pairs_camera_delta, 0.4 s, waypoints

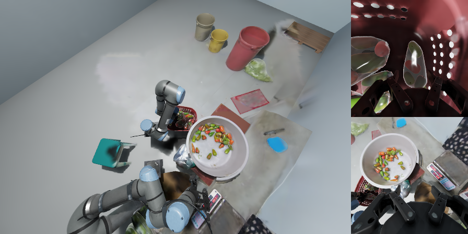R 139 434 627, 45 24 86, 9 95 -30, 88. L -53 21 1377, -19 32 93, -98 -18 -13, 83. Camera 1633, 0 -30 -95

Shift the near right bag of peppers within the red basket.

L: position x=-6 y=+9 z=+32 rotation rx=+0.1 ry=+0.0 rz=+0.0 grip=+1
